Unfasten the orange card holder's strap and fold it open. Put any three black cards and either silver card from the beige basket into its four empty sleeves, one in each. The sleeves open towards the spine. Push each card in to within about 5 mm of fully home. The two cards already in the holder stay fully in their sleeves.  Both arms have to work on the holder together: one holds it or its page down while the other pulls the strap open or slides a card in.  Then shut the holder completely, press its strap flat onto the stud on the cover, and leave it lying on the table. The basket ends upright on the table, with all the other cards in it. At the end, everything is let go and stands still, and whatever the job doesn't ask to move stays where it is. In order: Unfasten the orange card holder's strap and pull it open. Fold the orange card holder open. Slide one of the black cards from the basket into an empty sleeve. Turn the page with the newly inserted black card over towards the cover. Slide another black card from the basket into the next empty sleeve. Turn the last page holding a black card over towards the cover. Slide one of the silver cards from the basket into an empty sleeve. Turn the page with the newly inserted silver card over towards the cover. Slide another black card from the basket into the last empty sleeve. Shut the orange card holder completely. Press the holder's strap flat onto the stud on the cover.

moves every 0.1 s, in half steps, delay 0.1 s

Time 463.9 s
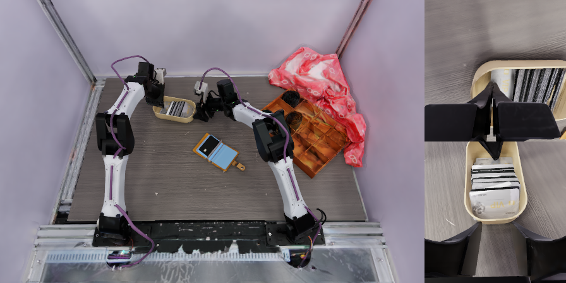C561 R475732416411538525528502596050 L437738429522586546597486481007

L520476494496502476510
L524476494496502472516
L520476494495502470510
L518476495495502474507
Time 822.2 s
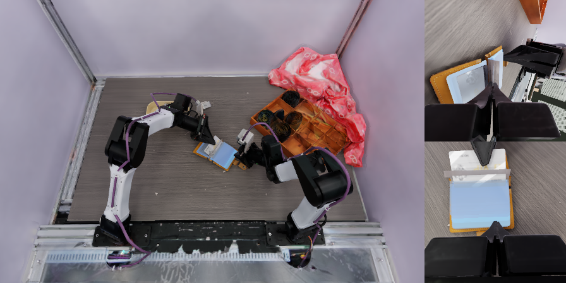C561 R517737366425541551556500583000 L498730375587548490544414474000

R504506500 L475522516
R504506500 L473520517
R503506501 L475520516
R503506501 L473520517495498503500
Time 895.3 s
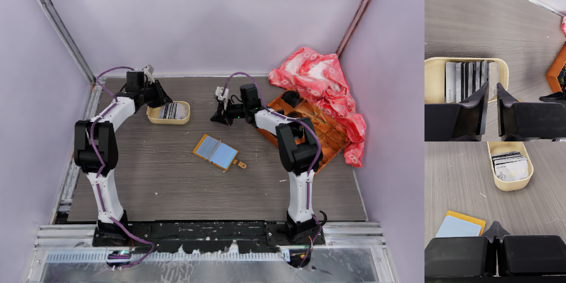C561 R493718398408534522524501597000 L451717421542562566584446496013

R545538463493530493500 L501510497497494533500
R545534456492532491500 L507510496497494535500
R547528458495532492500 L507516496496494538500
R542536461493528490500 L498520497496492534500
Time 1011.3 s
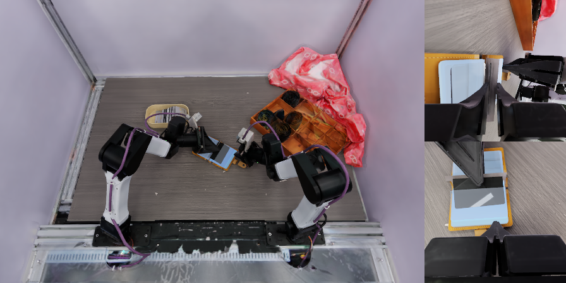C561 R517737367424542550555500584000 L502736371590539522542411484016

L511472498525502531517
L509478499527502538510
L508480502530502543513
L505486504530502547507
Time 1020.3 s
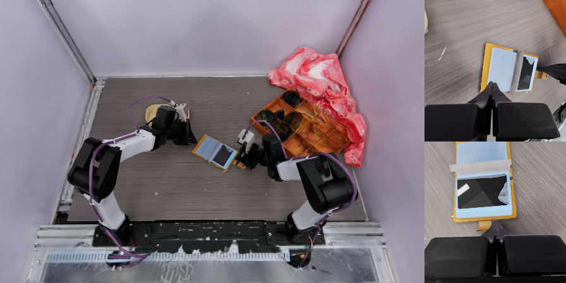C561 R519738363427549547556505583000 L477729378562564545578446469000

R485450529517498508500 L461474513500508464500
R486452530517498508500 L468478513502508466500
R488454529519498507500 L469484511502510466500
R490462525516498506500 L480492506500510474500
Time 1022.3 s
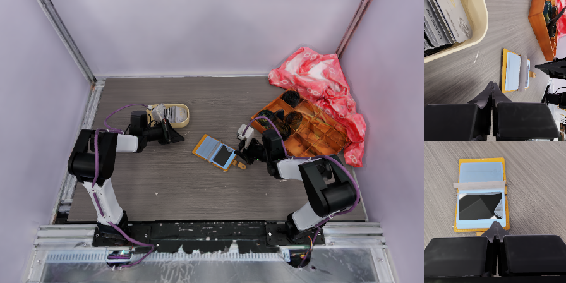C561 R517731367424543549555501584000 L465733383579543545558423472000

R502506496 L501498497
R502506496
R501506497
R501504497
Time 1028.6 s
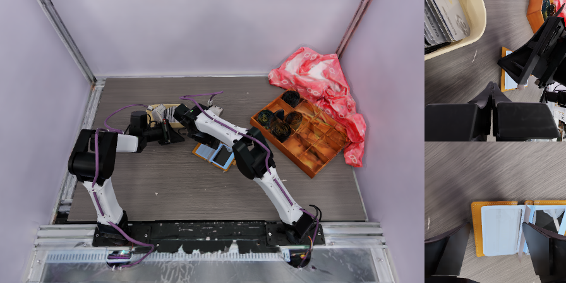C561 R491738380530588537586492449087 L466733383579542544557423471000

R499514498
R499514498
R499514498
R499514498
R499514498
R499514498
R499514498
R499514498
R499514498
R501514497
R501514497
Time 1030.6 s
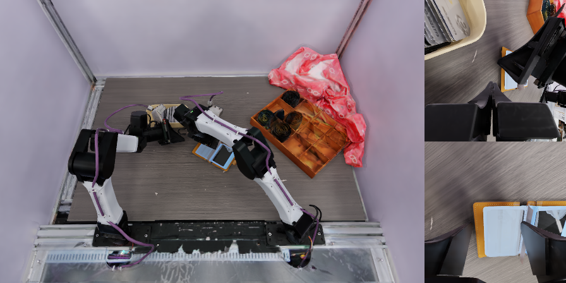C561 R490739381529588539586494449079 L466733383579542544557423471000

R506510494496500498495
R506510494496500498495
R506510494496500498495
R506510494496500498495
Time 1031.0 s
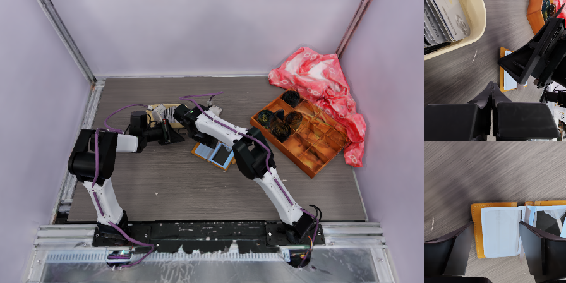C561 R489739381529587539586494449074 L466733383579542544557423471000

R507510493496500498495
R506510494496500498495
R506510494496500498495
R507510493496500498495
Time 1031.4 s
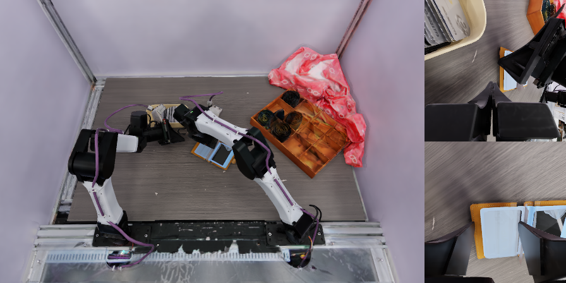C561 R489739381529587539586495449072 L466733383579542544557423471000

R506510494496500498508
R506510494
R507504493501500509500
R507500493509500521500
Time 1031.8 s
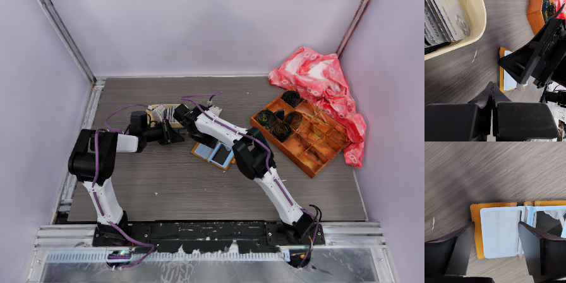C561 R489739381528587540586495449072 L466733383579542544557423471000

R507496493515500531500
R502492492515498538500
R503494491513498539500
R505494492513496542500
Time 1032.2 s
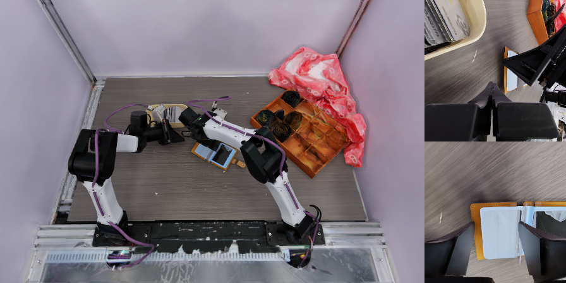C561 R490737381515585551585516450072 L466733383579542544557423471000

R505494492513496542500
R505496492513496542500
R503500493505496530500
R500504493499496517500
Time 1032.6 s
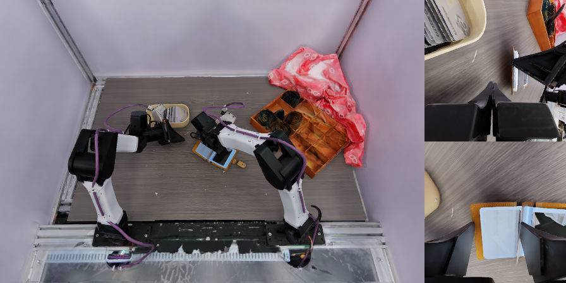C561 R490735380498580560580537453072 L466733383579542544557423471000

R498506494494496509500
R502508492493496504500
R503508493493496504500
R503508493492496503500
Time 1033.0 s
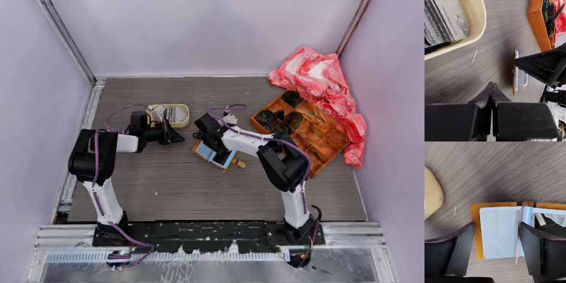C561 R491735380497580560580538453072 L466733383579542544557423471000

R503508493492496503500
R503508493492496503500
R503508493492496503500
R503508493492496503500
R503508493492496503500
R503508493492496503500
R503508493492496503500
R503508493492496503500 L516508495
R503508493492496503500 L531516489
R503508493492496503500 L547524484
R503508493494496502500 L556530480
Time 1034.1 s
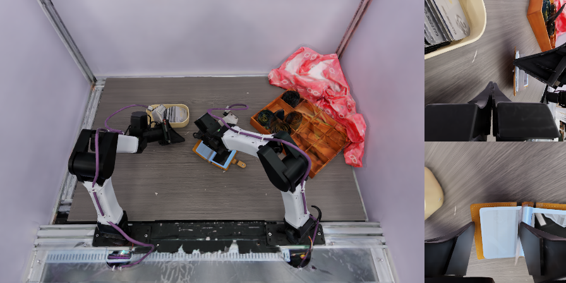C561 R491735380496580560580539453072 L467734382579542545557423470000

R503508493494496502500 L559528481
R503508493494496502500 L551530483
R503508493492496503500 L540528488493496500500
R503508493494496502500 L534524490493496500500
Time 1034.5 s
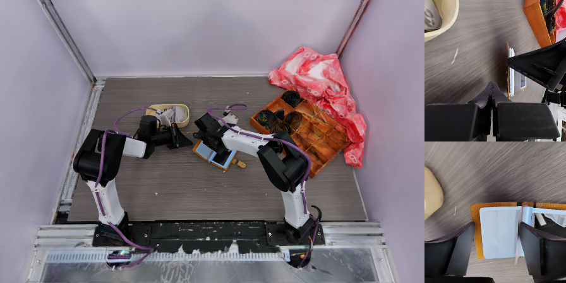C561 R491735380496580560580539453072 L475735379580541544556424468000

R503508493494496502500 L530522490494496502500
R503508493494496502500 L526524488494496502500
R503508493494496502500 L525524486494496502500
R503508493494496502500 L523524488493496500500
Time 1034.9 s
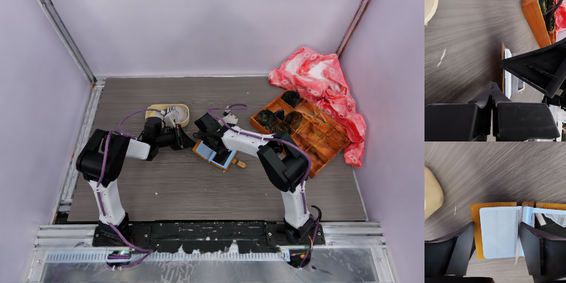C561 R491735380496580560580539453072 L479735378580541544557424469000

R503508493494496502500 L518522491494496502500
R503508493494496502500 L518516491494498499500
R503508493494496502500 L523514488
R503508493494496502500 L522512486
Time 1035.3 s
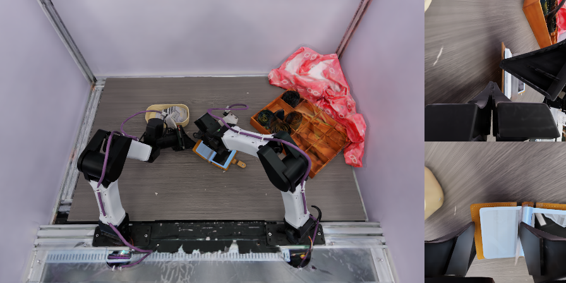C561 R491735380496580560580539453072 L479736378578542546558424470000

R503508493494496502500 L522512486494502499500
R503508493494496502500 L520512487494504499500
R503508493494496502500 L520510487494504499500
R503508493492496503500 L521510484494504499500
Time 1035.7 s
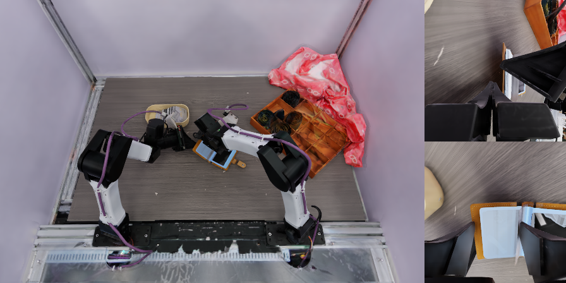C561 R491735380496580560580539453072 L480736378578542547558424471000

R503508493494496502500 L519510485494504499500
R503508493494496502500 L519510485494504499500
R503508493494496502500 L519508485493506497500
R503508493494496502500 L517508486496506498500
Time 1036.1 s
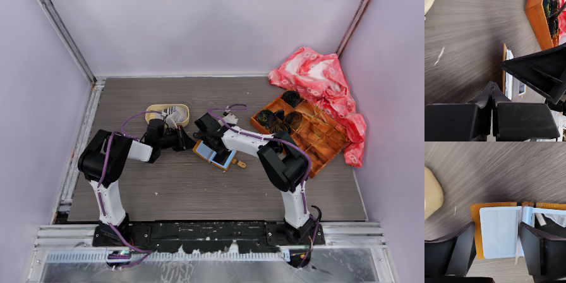C561 R491735380496580560580539453072 L480736378577543548559424472000

R503508493494496502500 L516508485496506498500
R503508493492496503500 L516506485496506498500
R503508493492498503500 L515504486496508498500
R503508493492498503500 L515504486496508498500
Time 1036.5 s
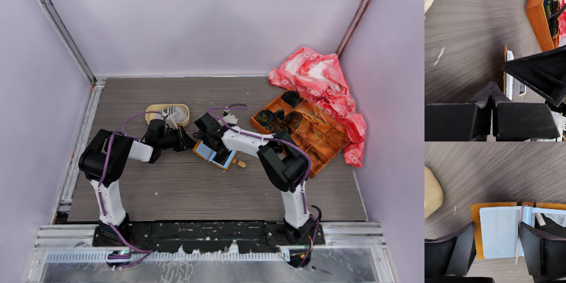C561 R491735380496580560580538454072 L480737378577542548559424472000

R503508493493498504500 L514504484496508498500
R503508493493498504500 L512504485496508498500
R503508493493498504500 L512504485496508498500
R503508493492498503500 L512504485496506498500
R503508493492498503500 L514504484496508498500
R503508493492498503500 L512504485496506498500
R503508493492498503500 L512502485496508498500
R503508493492498503500 L512504485496508498500
R503508493492498503500 L512504485496508498500
R503508493493498504514 L512502485496508498500
R503508493492498503512 L512502485496508498500
R505510492492498503509 L512502485496508498500
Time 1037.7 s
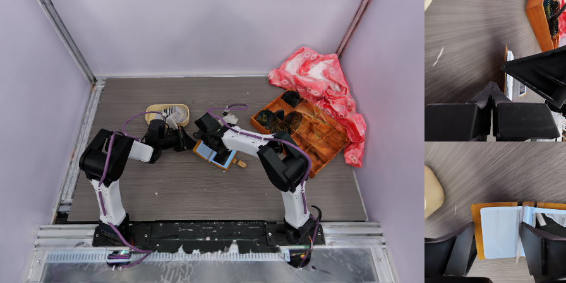C561 R490734381495579560580540454083 L481737378577542547558424472000

R508514490490498499500 L507504488497506499500
R508514490491498501500 L502504492
R508514490493500500500 L500504496
R506514491493500500500 L494504499
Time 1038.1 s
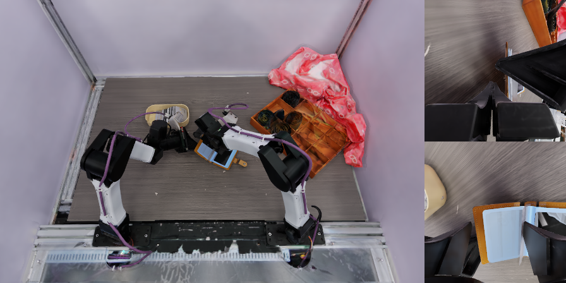C561 R490734381495580560580540454083 L483737376579542545557423471000

R506514491493500500500 L492504503
R508498490493500500500 L490502507
R510480489493500500500 L487500513501494502500
R510464489493500500500 L486498516502492503500
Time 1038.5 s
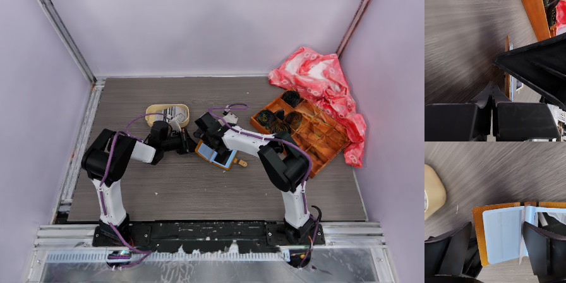C561 R490734381495580560580540454083 L484738374581542541556422471000

R509446492 L486498516504492502500
R508430490 L490498514504494502500
R507412493 L492496513504494502500
R504412502 L492496513504494502500
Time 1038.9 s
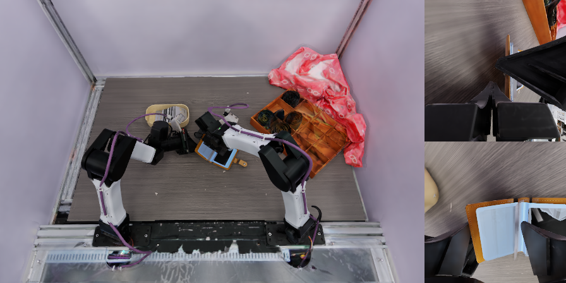C561 R492735377497584554581533452083 L484738374581542541556422471000

R498412511508500509500 L492496513504494502500
R495416518511500510500 L495496510
R491418520514502510500 L497494507
R491420523515502512500 L499494503
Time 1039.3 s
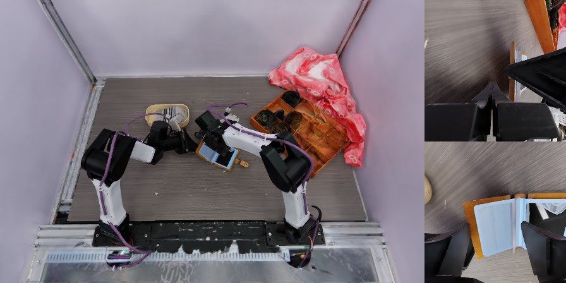C561 R493734376498586551582531452083 L483738375579543544558423473000

R489420524515502512500 L501494502
R489424524515502512500 L501494502
R489436524515502512500 L503494501
R492464517510500508500 L503494501
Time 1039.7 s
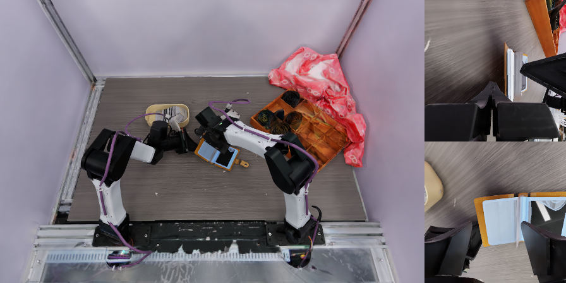C561 R492725378495583555580537453083 L482738375579543544558423472000

R497494507 L503494501
R498510504 L502494499
R497512502 L503494501
R497512502 L502494499
R498512501 L503494501
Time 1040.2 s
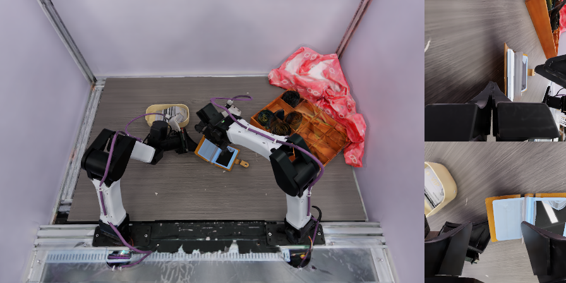C561 R492722379494582557579539453083 L482738375579543544558423472000

R498514501 L502494499
R500514500 L502496499
R502516499
R502516496
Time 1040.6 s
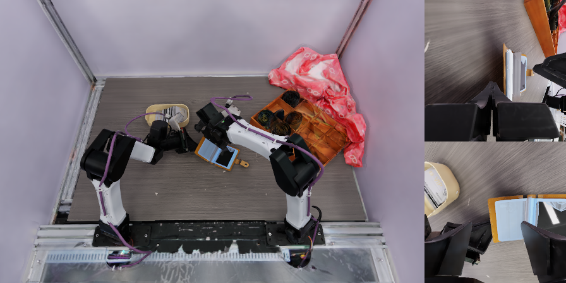C561 R491722379493581558579540454083 L483738376579543544558423472000

R502512496
R502508496
R502504496
R502504496
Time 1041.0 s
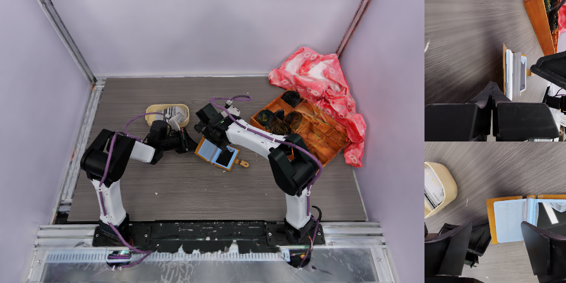C561 R491724379494582557580539454083 L483737376579543545558423472000

R502504496
R502504496
R502504496
R503504498
R502504496
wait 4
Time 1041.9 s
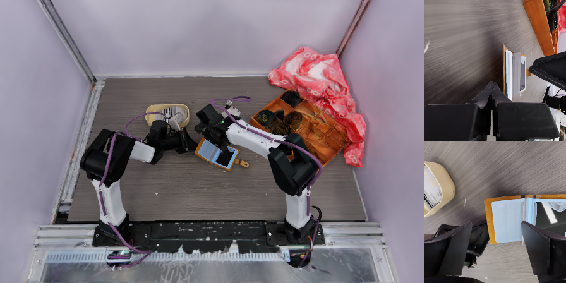C561 R492724379494582557580538453083 L483737376579543545558423472000

hold
R512496492507486496460
R522492483513472494460
R532486477519460492465
R531456482525452498492
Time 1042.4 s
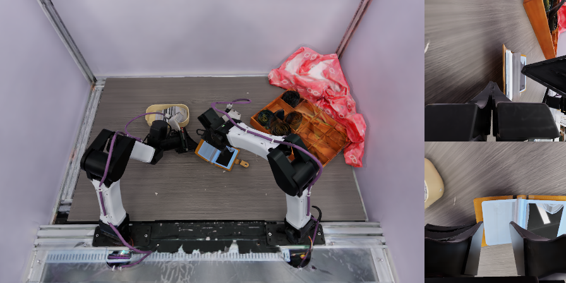C561 R497731374495584555586531460042 L483737376579543545558423472000

R521432496532450505495
R516432499534446504500
R517446494533444503500
R517456489532442501500
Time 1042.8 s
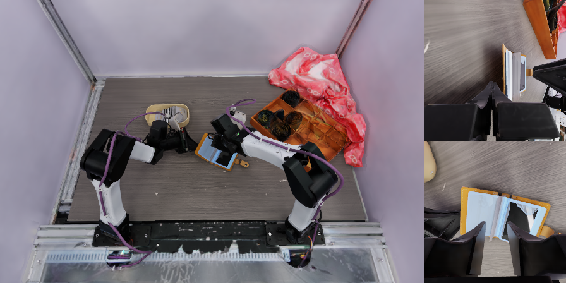C561 R503726370483578560593533484037 L483737376579542545558423471000

R518460488529442500500 L510492493
R517458489532442501500 L518484488
R515458490533442503500 L526476485
R516464487533440503500 L534470483497496499500
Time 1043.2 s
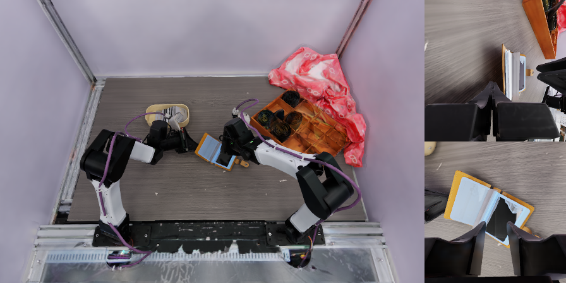C561 R510726366471574561595530509037 L484736375579541545557423470000

R517468489532440501500 L538474482496494500500
R515470490532440501500 L537482483494492502500
R514472489533440500500 L534490483492492503500
R515472486534438502500 L532494484492490505500
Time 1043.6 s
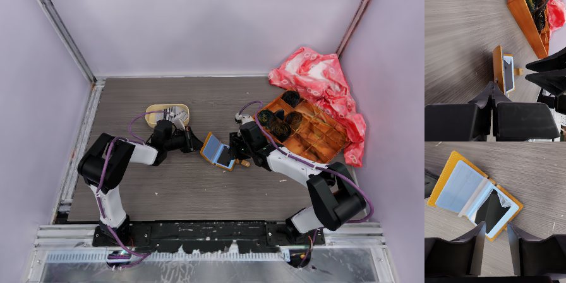C561 R517728363459570558591525534037 L490730372580539545555423468000

R516472485534438502500 L532494484492490505500
R516472485534436502500 L534494483493490504500
R515472483534436502500 L537496483492490503500
R513474480532436501500 L538502485492490503500
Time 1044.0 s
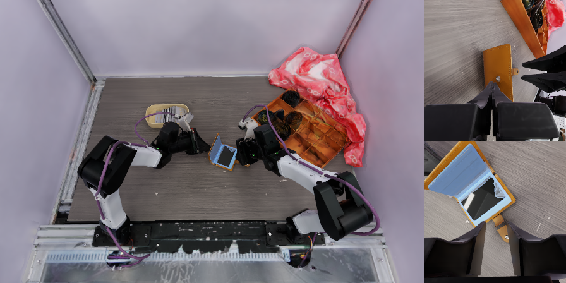C561 R523729360448567553581518557037 L496728369579540546557423470000

R510476479532438501500 L535506487495490503500
R507478478527442501500 L532510491495490503500
R506482477523448502500 L527510497497490502500
R499484479517460504500 L517510504497490502500
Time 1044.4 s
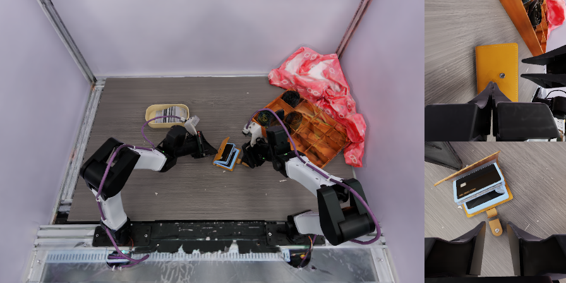C561 R528728359438563547566509575037 L501729365579542545557423471000

R496484479515466505500 L514512507498490501500
R496484479512470504500 L514514507499492503500
R500484478512470504500 L518518505499492503500
R502484482512470504500 L517522504499492503500
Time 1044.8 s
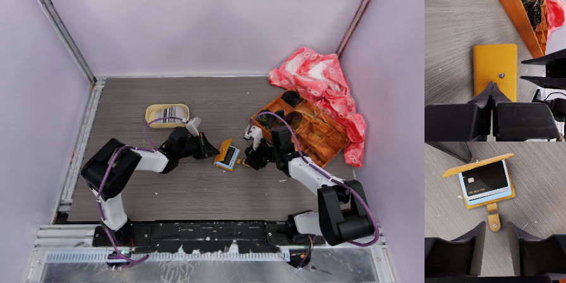C561 R529728357434562543557504582037 L502729365578542547558423472000

R501486480510470505500 L518524502498492501500
R498484482509474506500 L513526506497494502500
R493482485507480507500 L509524506497494502500
R488480489505486508500 L504524507497494502500
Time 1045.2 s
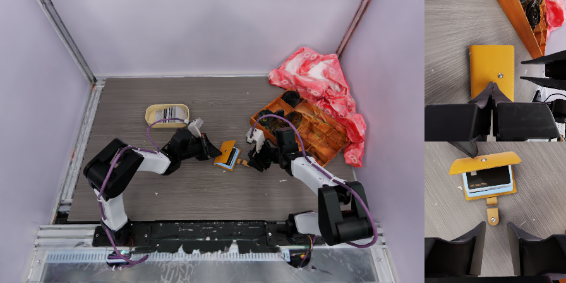C561 R532729356431562539550501587037 L504729364578541547558423472000

R486480493504488509500 L505520508497494502500
R487480494504492509500 L504522507498494504500
R487480494504492509500 L503522508496494505500
R488480496504494509500 L504520507498496504500
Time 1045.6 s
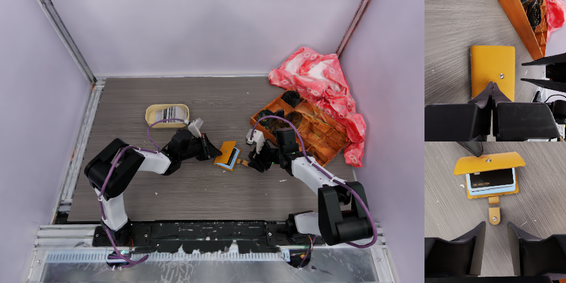C561 R531729355430561537547501588037 L504730365577541548558423473000

R492484498503496508500 L502514506
R494492499 L500506504
hold
L501496502
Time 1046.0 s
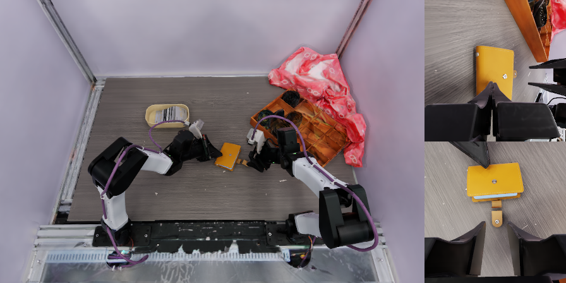C561 R530727355427558536545501589037 L504732365576543549559423475000

L501496502
hold
hold
hold
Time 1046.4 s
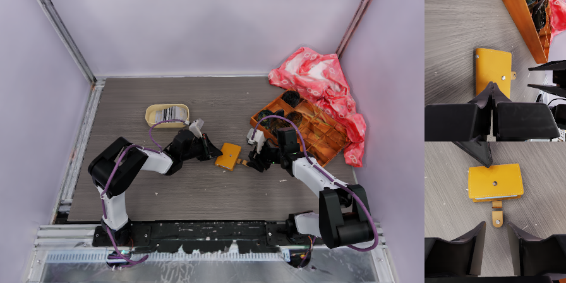C561 R530727355427558536545501589037 L505732366576542549559423475000

hold
hold
hold
hold
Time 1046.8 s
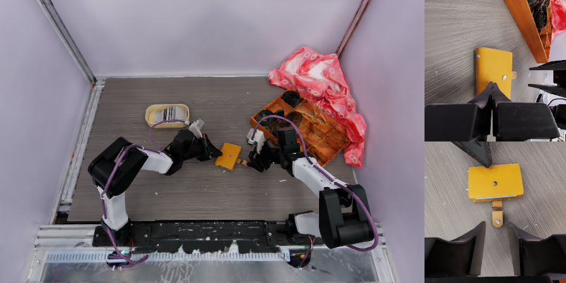C561 R530727355427558536545501589037 L504732366576543549560424475000

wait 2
R502510503499498498500 L502502499499498498500
R500518504499494498500 L503508498499496498500
R502526506499492498500 L503512498499494498500
R500528507502490499500 L503518498499492498500
R500518507504490500500 L502518499499492498500
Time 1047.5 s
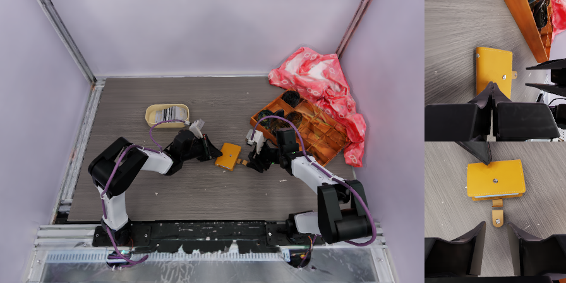C561 R530730355427560534544503590037 L505733365576543549560424474000

R498512508506490501500 L500518500499490498500
R497514507504488502500 L497520499499490498500
R499516506504488502500 L497522499497488499500
R498512504504490502500 L498526497497488499500
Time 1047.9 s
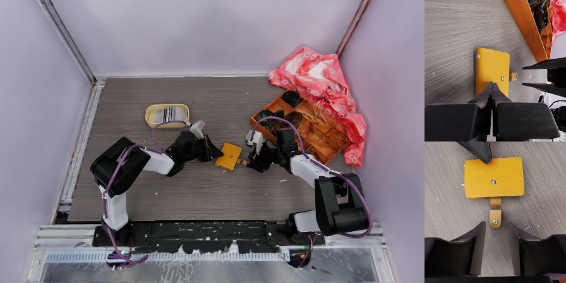C561 R530733355426560532542503591037 L506733366575542551560424475000

R495502503505492504500 L497532495497488499500
R495498503505494504500 L496530493496490500500
R496498500502494503500 L493530493495492503500
L490530492493492504500
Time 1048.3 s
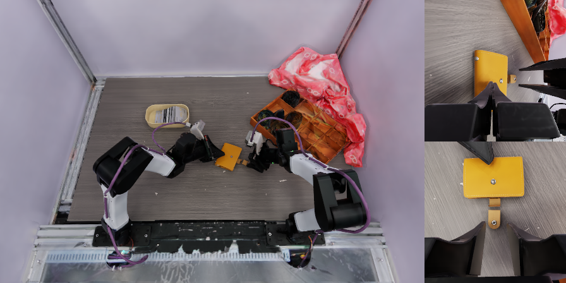C561 R530733356426559532541501591037 L507733366575540553559423475000

L490530492493494504500
L490530492493494504500
L490530492493494504500
L490530492493494504500
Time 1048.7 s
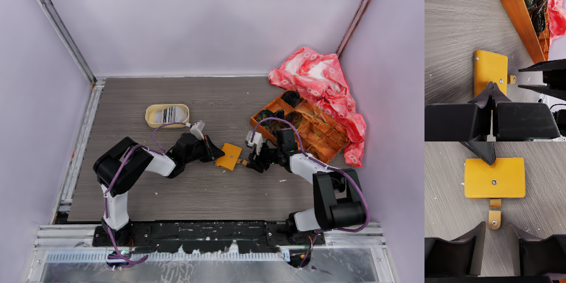C561 R530733356425558531539501592037 L507733366575539554558422476000

L490530492494496506500
L492530491494498506500
L492528491494498509500
L492528491494498509500
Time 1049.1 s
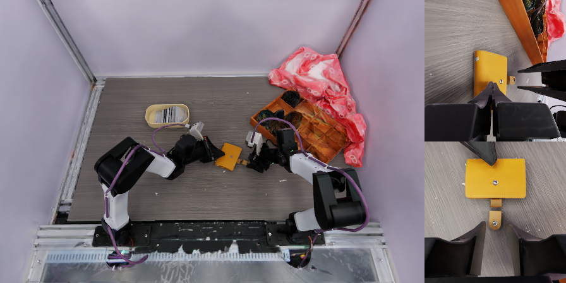C561 R530733356424558531538501592037 L507733366574538555557422476000

L490528492492498510500
L490528492492500510500
L490528492492500510500
L490528492492500510500
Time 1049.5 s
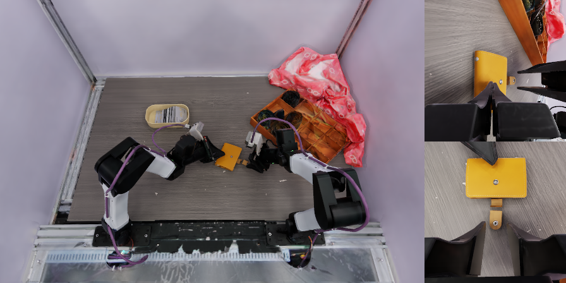C561 R530733356424558530538502592037 L507733366574538556557422476000

L492528491494500509500
L492526491494500509500
L493524493494500509500
L490526492494500509500
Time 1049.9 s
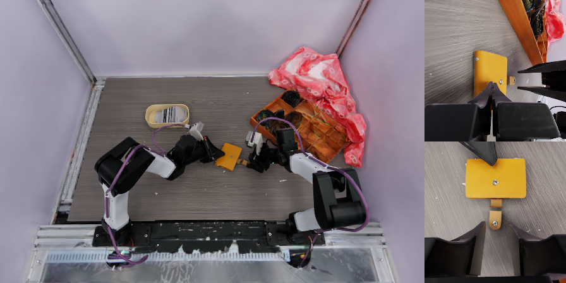C561 R530733356424558530538502592037 L507733366574538556557422476000

L490526492494500509500
L493526493494500509500
L492526491494500509500
L492526491494500509500
L491526494494500509500
L491526494494500509500
L492526491494500509500
R500506500 L491524494494500509500
R499512498500502500500 L491526494494500509500
R499518498 L491524494494500509500
R499520498502504499500 L493524493494500509500
R498524494 L493524493494500509500
R498530489 L491524494494500509500
